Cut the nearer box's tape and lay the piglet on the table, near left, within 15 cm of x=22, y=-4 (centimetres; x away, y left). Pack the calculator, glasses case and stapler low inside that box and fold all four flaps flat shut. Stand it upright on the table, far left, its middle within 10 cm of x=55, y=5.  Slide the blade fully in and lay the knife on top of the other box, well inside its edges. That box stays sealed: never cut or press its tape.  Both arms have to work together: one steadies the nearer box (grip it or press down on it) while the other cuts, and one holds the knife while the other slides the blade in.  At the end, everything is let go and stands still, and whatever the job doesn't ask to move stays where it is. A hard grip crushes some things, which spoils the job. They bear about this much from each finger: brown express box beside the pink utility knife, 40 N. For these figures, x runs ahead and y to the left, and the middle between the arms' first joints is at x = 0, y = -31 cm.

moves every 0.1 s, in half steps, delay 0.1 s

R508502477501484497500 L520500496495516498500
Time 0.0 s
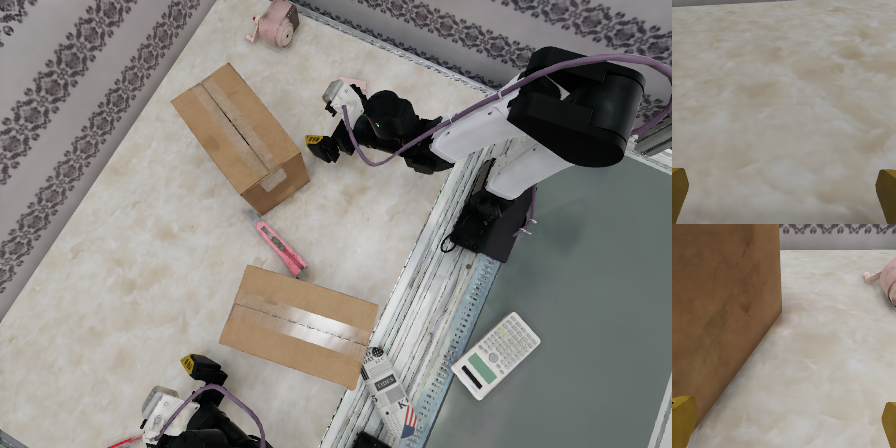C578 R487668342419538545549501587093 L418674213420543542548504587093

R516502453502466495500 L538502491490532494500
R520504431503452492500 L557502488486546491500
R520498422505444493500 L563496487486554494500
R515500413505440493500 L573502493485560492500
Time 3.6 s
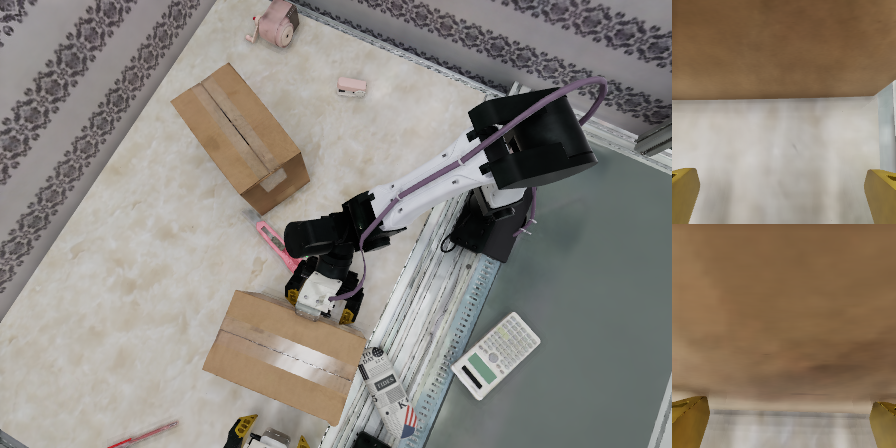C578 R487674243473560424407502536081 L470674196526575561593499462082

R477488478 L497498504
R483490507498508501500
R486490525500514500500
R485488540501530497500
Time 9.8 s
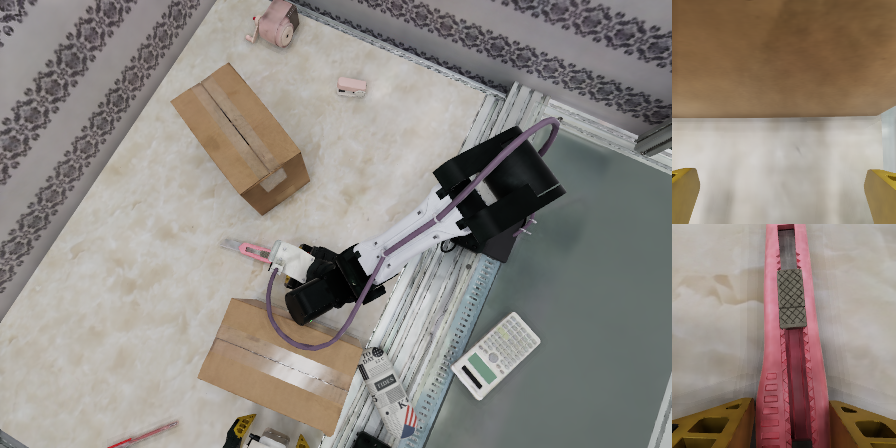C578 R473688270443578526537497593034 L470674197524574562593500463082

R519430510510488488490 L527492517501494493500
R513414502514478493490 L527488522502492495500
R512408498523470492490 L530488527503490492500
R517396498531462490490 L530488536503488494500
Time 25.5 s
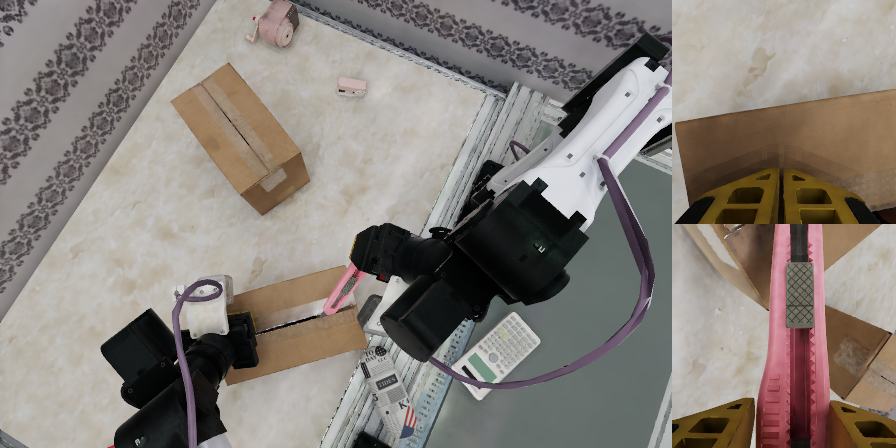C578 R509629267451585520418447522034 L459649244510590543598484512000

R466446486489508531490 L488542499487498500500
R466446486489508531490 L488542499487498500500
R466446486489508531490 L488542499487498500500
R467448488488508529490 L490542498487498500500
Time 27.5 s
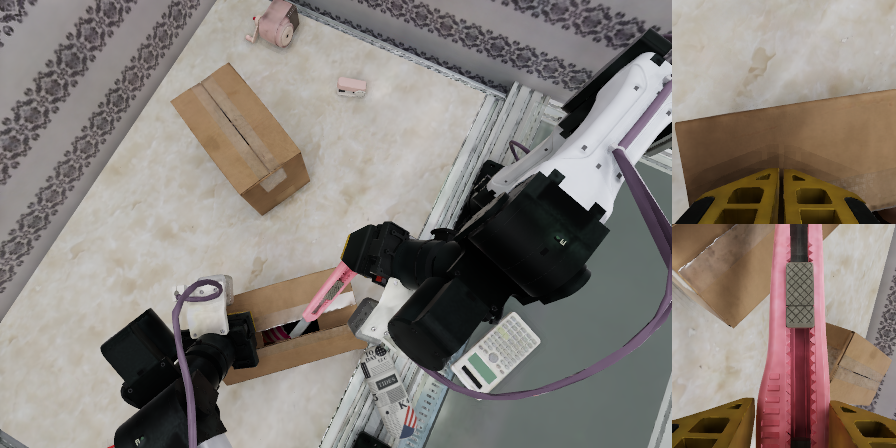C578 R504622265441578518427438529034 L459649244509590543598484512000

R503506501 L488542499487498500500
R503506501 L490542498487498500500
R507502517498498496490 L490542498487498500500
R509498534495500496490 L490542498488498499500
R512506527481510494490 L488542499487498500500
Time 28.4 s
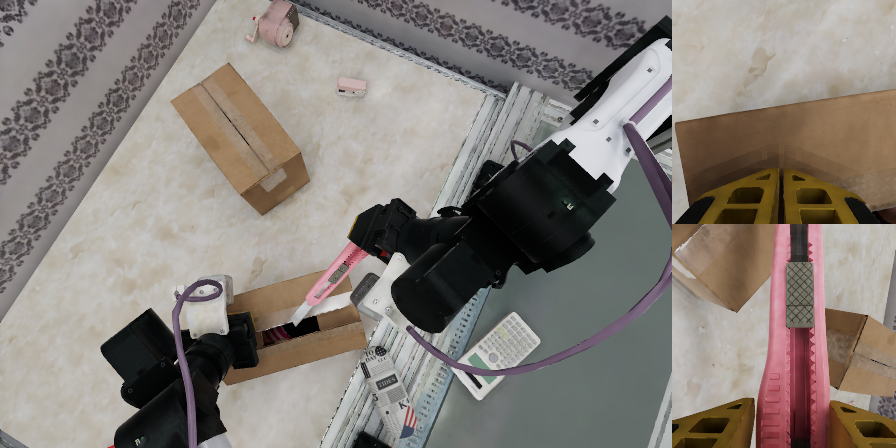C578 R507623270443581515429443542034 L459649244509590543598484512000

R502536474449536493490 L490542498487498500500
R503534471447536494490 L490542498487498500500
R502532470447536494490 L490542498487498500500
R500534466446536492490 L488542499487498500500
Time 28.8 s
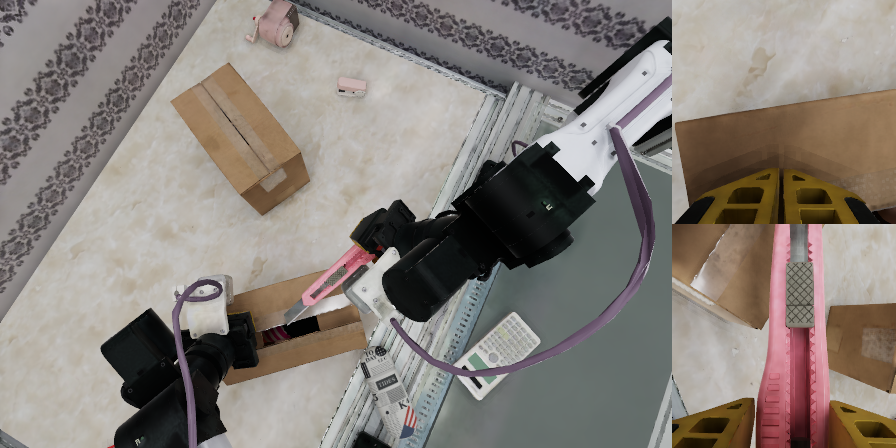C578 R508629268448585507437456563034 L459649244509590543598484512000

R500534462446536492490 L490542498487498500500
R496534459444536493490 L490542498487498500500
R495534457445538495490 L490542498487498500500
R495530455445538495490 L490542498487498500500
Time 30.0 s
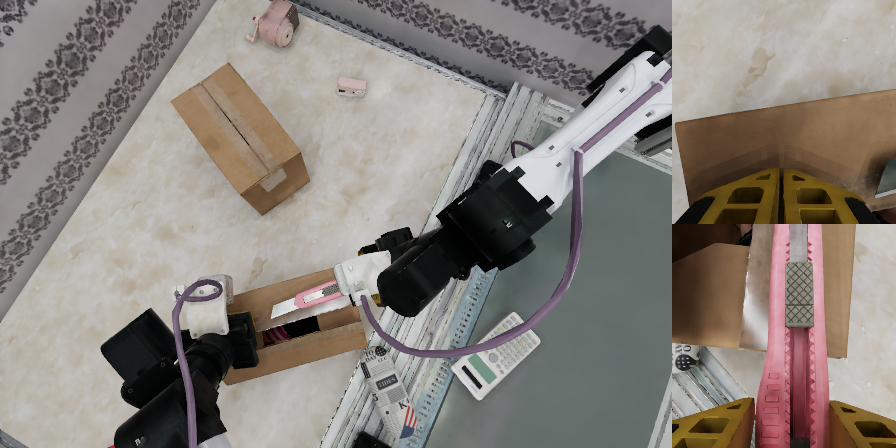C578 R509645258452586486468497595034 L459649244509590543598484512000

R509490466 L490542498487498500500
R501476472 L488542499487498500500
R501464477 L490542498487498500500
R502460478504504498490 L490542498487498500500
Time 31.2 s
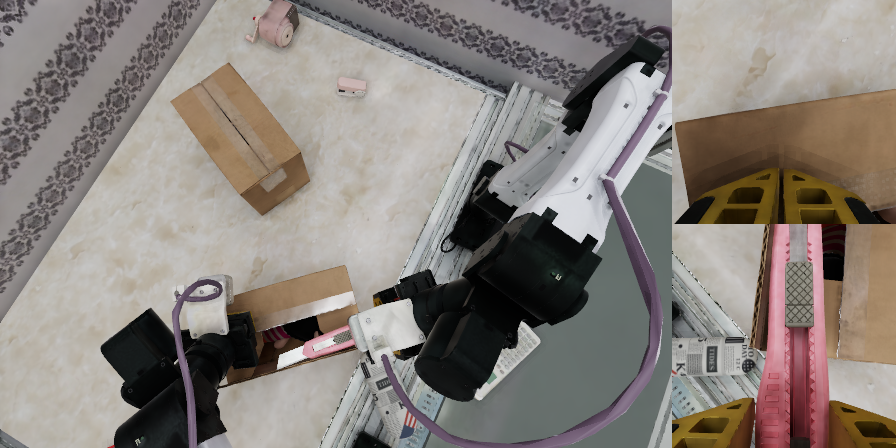C578 R514634241452586483467501595034 L459649244509590543598484512000

R505500454502502499490 L490542498487498500500
R504510457 L489542501488498499500
R505516459 L489542501488498499500
R505520466504500500490 L488534504491498500500
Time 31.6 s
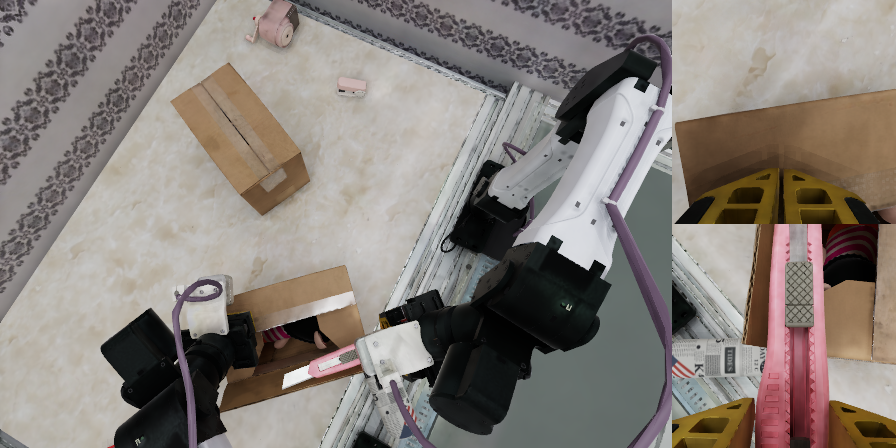C578 R516635235452586483467501594034 L459649244509590543598484512000

R503520471 L487528509494498501500
R500504487504500500490 L486518516499500503500
R496494500506498499490 L484506522503500505500
R491480509506500499490 L487498518
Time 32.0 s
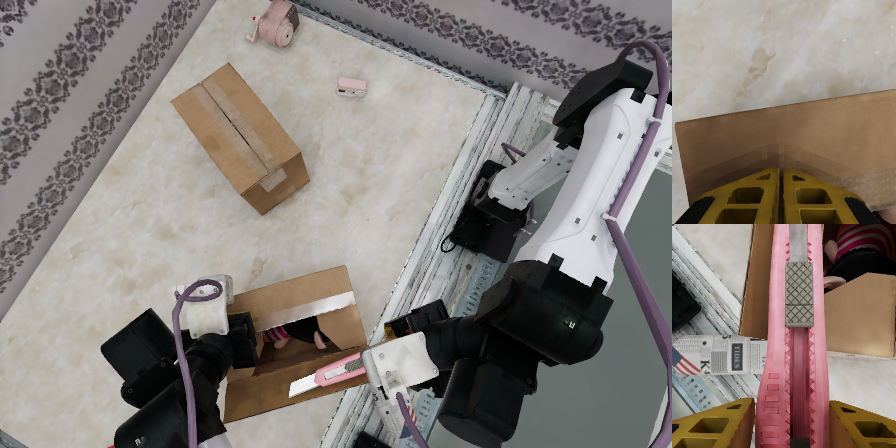C578 R517636233453586483466500594034 L459649244509590543598484512000

R488464515 L490490515502502504500
R489470510504498500490 L493462517506508503500
R489484506504498498490 L497434520511516503500
R489504506507486496490 L500428518525526505500
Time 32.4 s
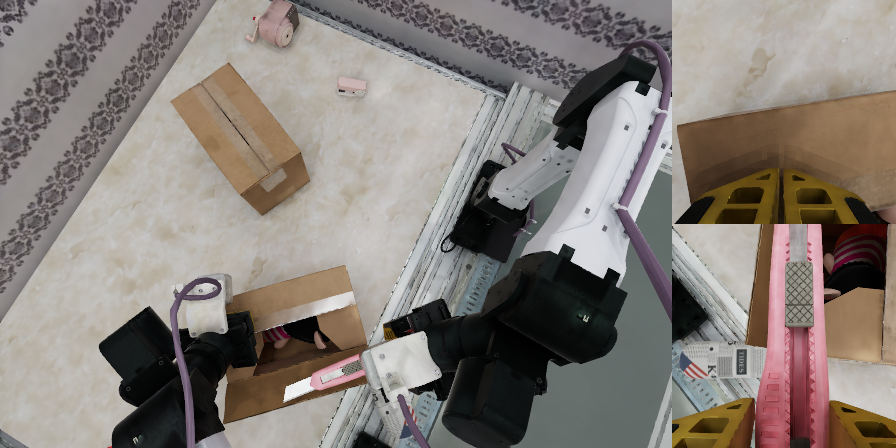C578 R516632233451585481466502594034 L458648245510590543598484511000

R488510507507476496490 L504438512533534503500
R467516524506466499490 L510456502534538500500
R453520536504460500490 L512456496537538501500
R449518541503458501490 L518458495534536500500
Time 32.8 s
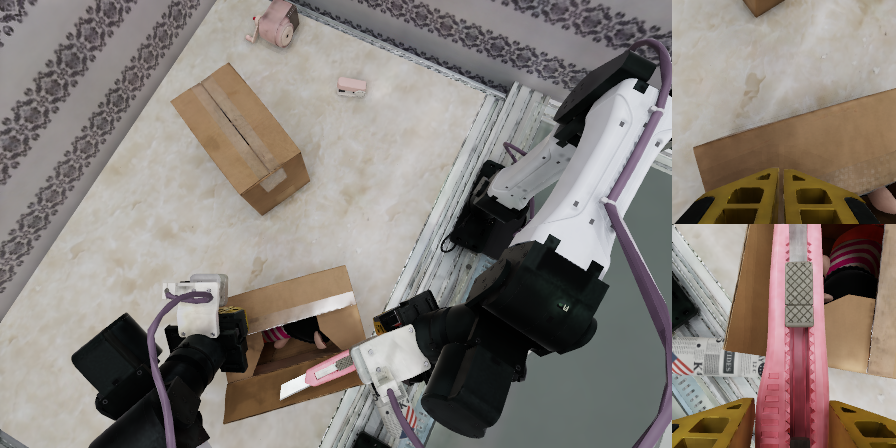C578 R513634237453586481460498592034 L458642247516585551599484496000

R443506533498452505490 L522456495534536500500
R440502523497448508490 L522452495537536501500
R435500523497446511490 L522452491537534501500
R432498520495444512490 L526452489537536501500
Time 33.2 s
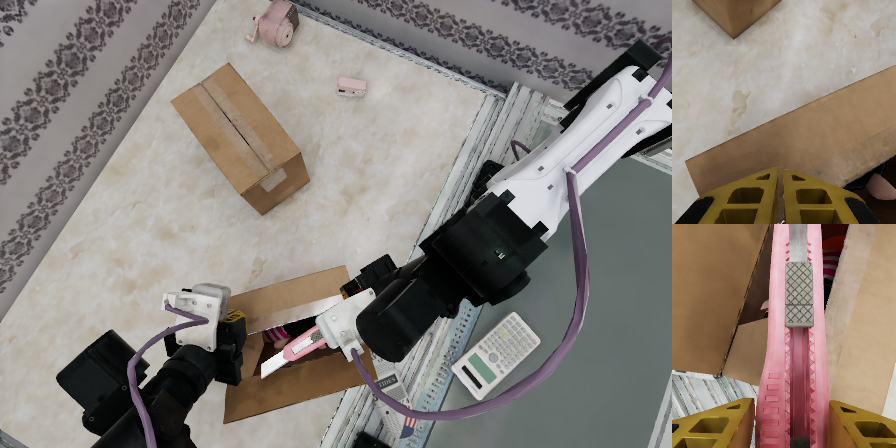C578 R502636247455586477447495585034 L460640246526578557596483480000

R431500519495442512490 L527450488538536500500
R434504512495444512490 L528452490537536501500
R433520510496450509490 L528452490538536500500
R431524511496456509490 L529452487540538499500
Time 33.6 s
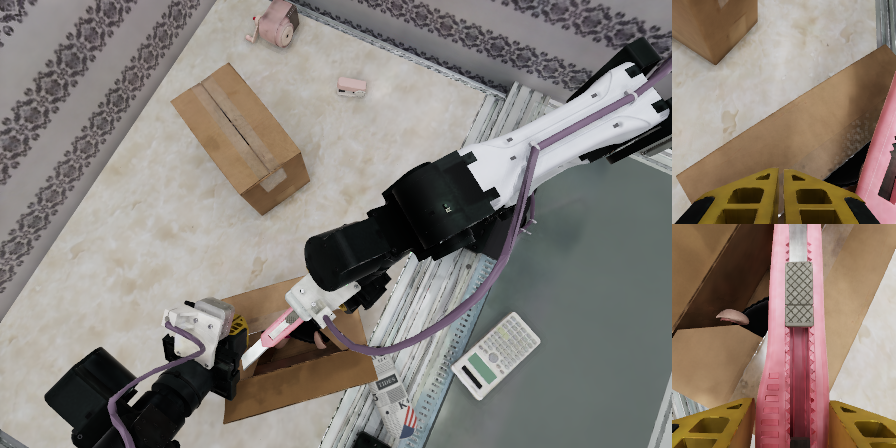C578 R493636255455584470435492575034 L462637244534571561593486465000

R443518503493464508490 L524456490536532499500
R460520496492476506490 L524456490538534498500
R476524488491486505490 L525454491541538496500
R485528485491492500490 L518460495543538495500
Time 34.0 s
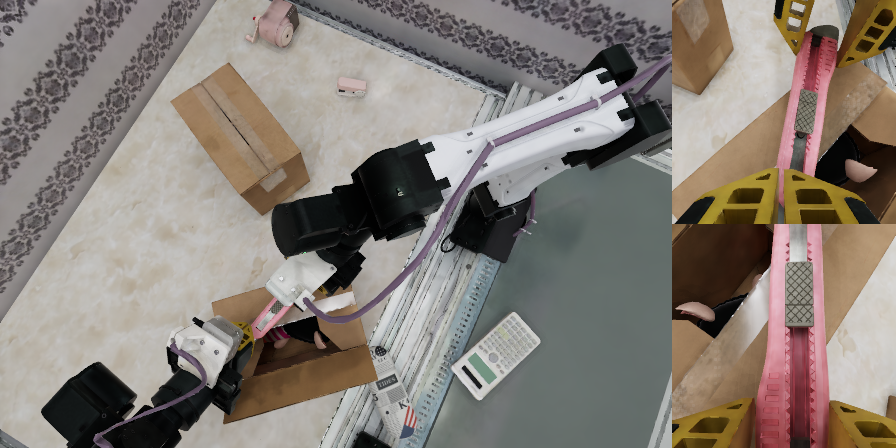C578 R485640260457584466426489566034 L466633242546562564585492447000

R493536490493494495490 L511466499542536498500
R494522489493494495490 L504490507531522499500
R493516490494494497490 L499506512522510499500
R494514489494494497490 L496510514515502499500
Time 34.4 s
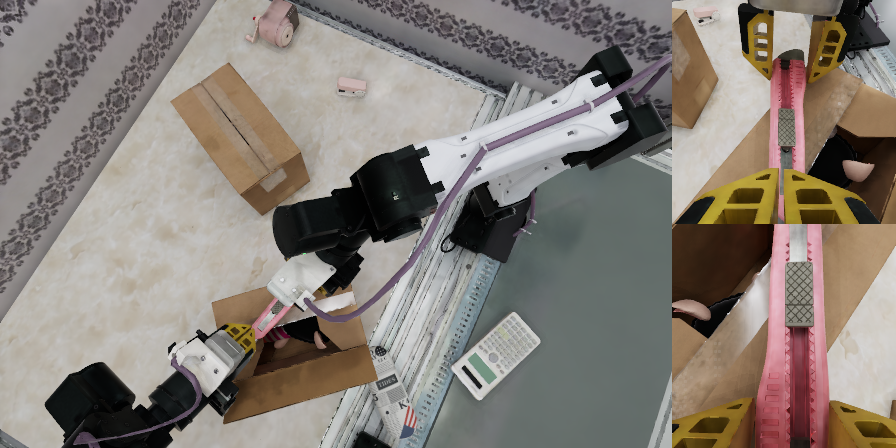C578 R484643260457584466426489566034 L467633241556553564575500434000

R494514489493494495490 L497518515512500498500
R494514489493494495490 L497516515513498500500
R494514489493494495490 L499514514511498499500
R494514489493494495490 L499508514511498499500
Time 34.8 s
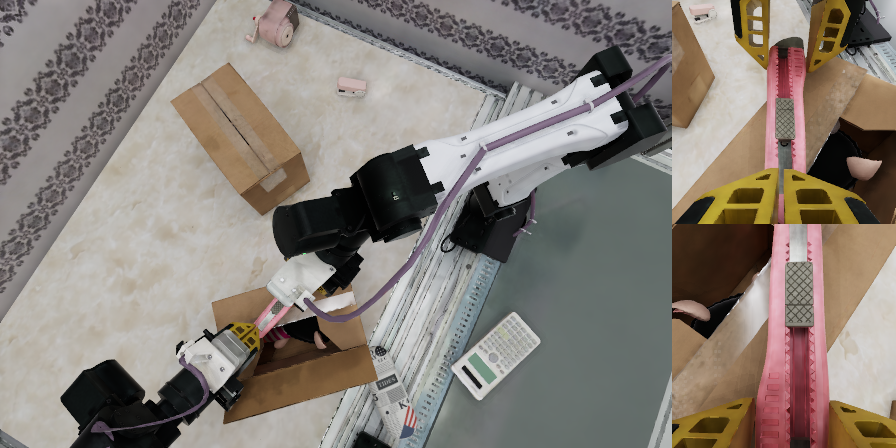C578 R484643259457584465426490566034 L468638241556553564575500434000

R495512491494494497490 L499498514512498501500
R498506492496496497490 L504498512510500497500
R499502494 L507496510509500495500
L511494508508500494500
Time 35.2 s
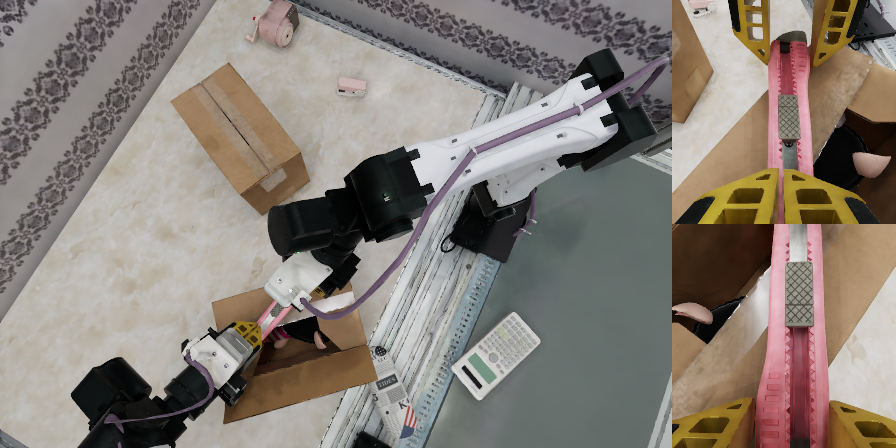C578 R484645259460584462424493565034 L467642242556553564575500434000

L509492509509500495500
L507486510509500495500
L505484509510500497500
L503482510508500498500
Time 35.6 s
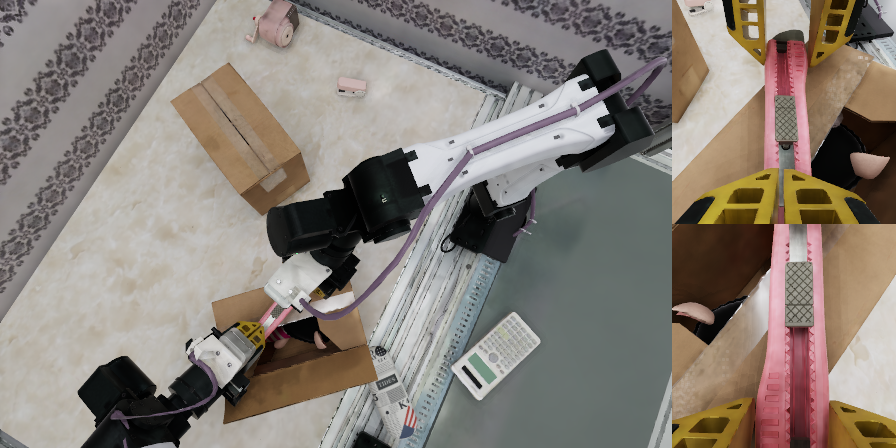C578 R484646258461584462424493565034 L468643241557552564575499434000

L503482510508500498500
L503482510508500498500
L502484508508500498500
L501486506506498499500
L500488504
L499490503
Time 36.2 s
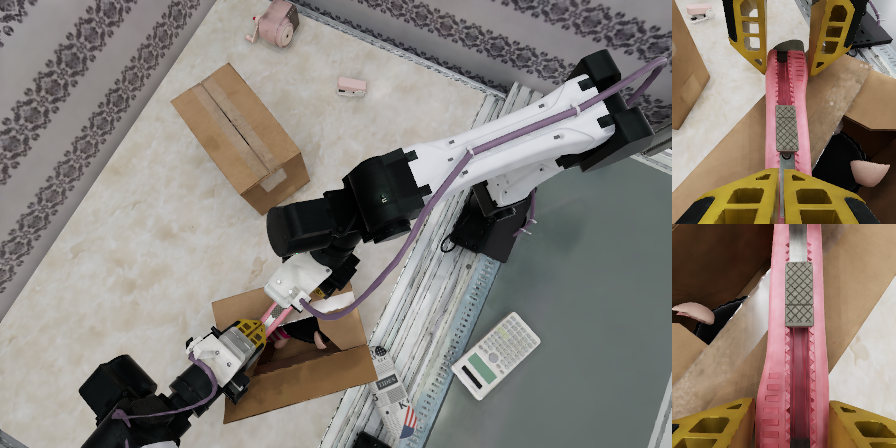C578 R484646258461584462424493565034 L469642242558550565575499434000

L500492500
L500494500
L500494500
L500496500
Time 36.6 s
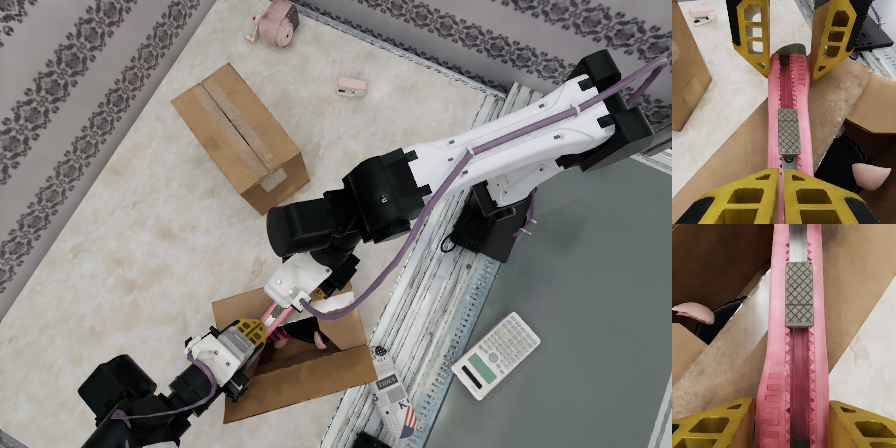C578 R484646258461584462424493565034 L469641243557549565575499434000

hold
hold
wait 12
R501502502504500498490 L504508507501500502514
R501506502506500494490 L509516513504498503506
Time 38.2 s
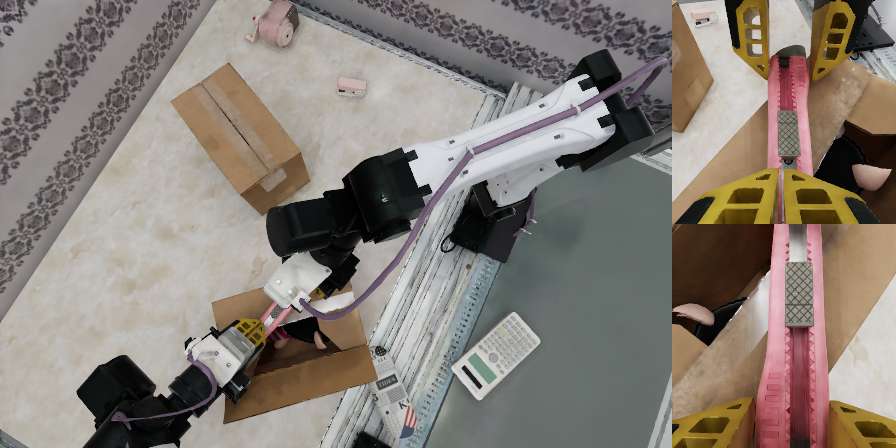C578 R483645258460584462424493565034 L469641243557549566575500434002

R499506503506500494490 L513524511
R502512504506500494490 L514532504500500500500
R498512501 L508540498493500499500
R497508499 L505548493488500499500
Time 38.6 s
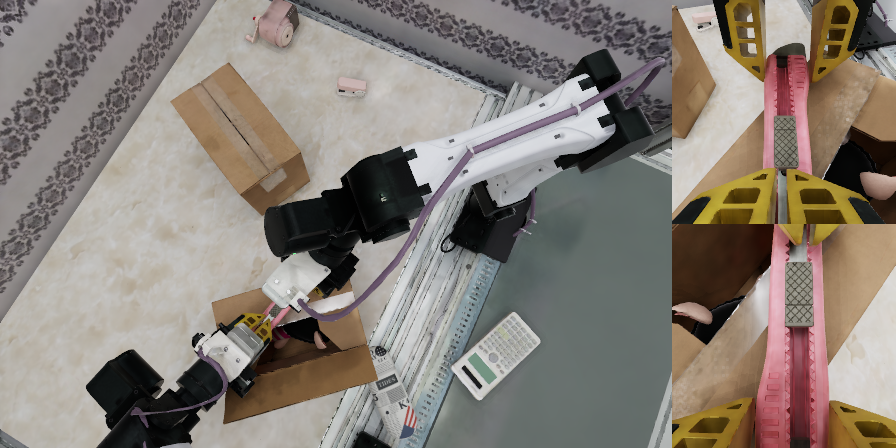C578 R483645259461585464424493565034 L470642245556549567575504434003

R491502491497498504490 L502556487481498499500
R483492484493496508490 L501562484476498501500
R478484480480494522490 L501556486478498501500
R476476476468492533490 L503554489478498501500
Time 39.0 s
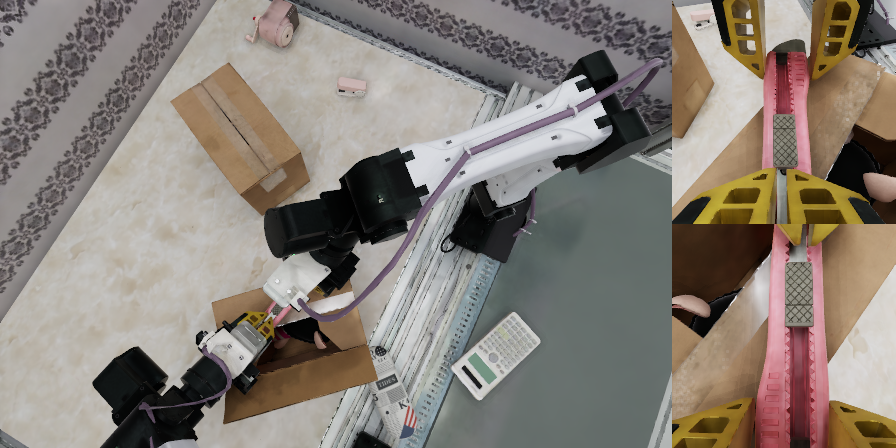C578 R484646259462586465424493565034 L471644245556549567575503434003

R478470475457490543490 L507552492479498500500
R479460473450488547490 L510552493479500500500
R482460474448486548490 L511552494479500500500
R482458474449486549490 L511554494479500500500
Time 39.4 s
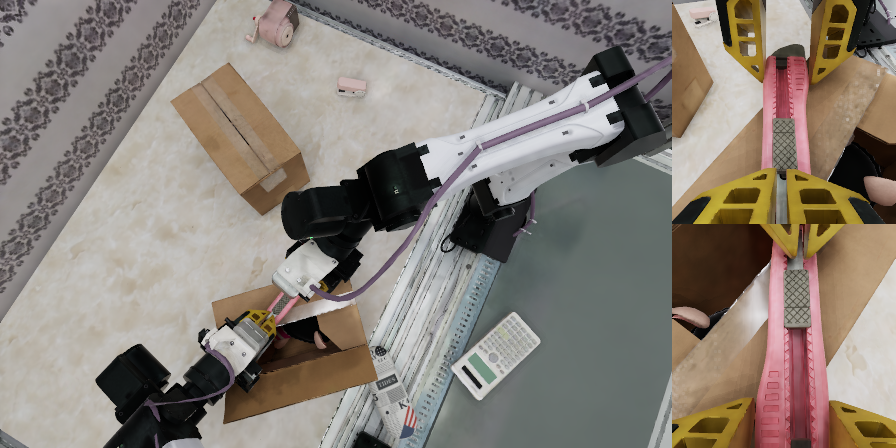C578 R484647260453575454425493566034 L472644246556549567576503435003

R485466476459488542490 L512554493478500498500
R489476479468490533490 L516554492478502498500
R490480481476490524490 L519556492480502497500
R491482480485490519490 L521558493479504495500
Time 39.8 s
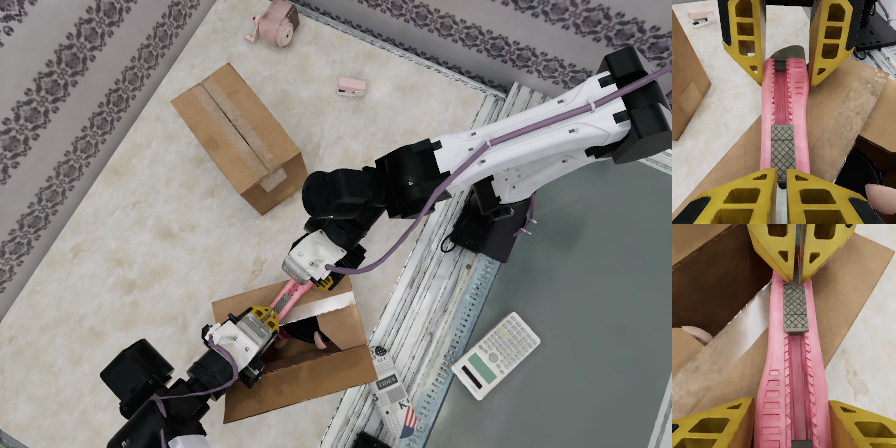C578 R484647260445561444425494566034 L472645247556549566576502435003

R491482480489490517490 L527558499479504495500
R491482482491492516490 L531560506479504495500
R489482483491492516490 L535560515479504495500
R491482482491492516490 L541560521479504495500
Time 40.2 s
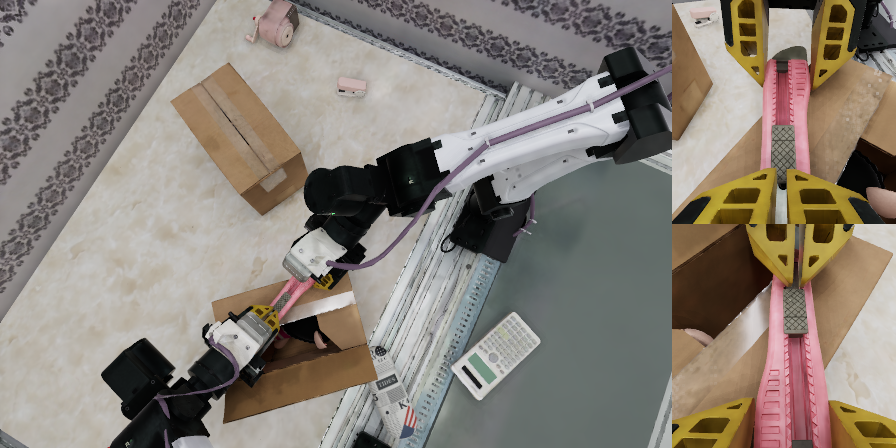C578 R484647260445560442426495567034 L473645248555549567577502436003

R491482482491492516490 L543562522478504496500
R491482482491492516490 L543564522478504496500
R489480483491492518490 L543566521478502496500
R489482483491490518490 L543566521478502496500
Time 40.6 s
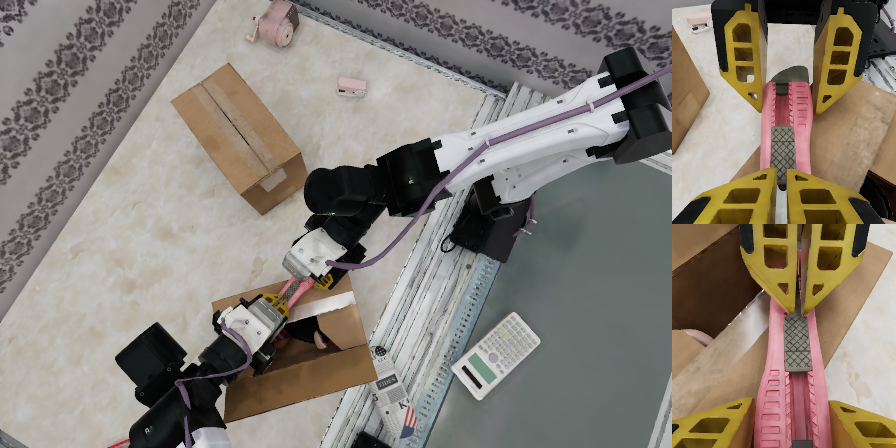C578 R484647260445560442426496567034 L476644252556549567576502435003

R489482483491490518490 L543568521478502496500
R489480483491490518490 L543570521475502495500
R490480481491490518490 L543572518475502495500
R490482481493490517490 L546574514475502495500
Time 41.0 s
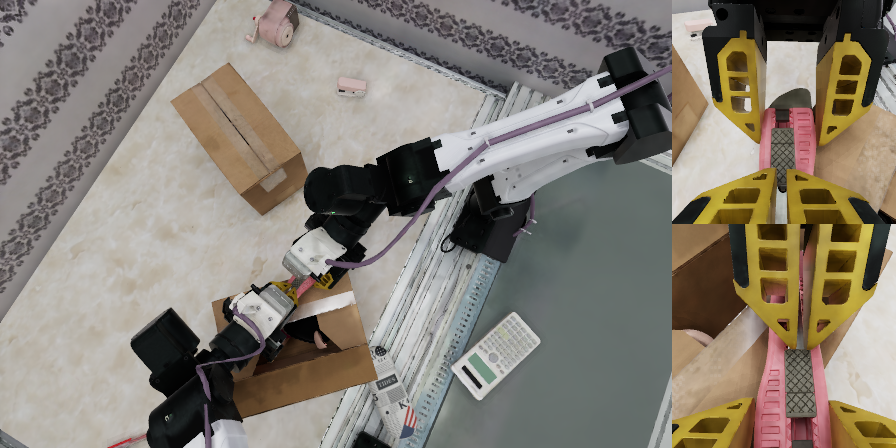C578 R484647260445560442426496567034 L480644257556549567576502435003

R490482481493490517490 L541574505475502495500
R490480481494490519490 L538576500475504495500
R490482481494490519490 L538574496477508494500
R490482481493490517490 L539570493479510495500
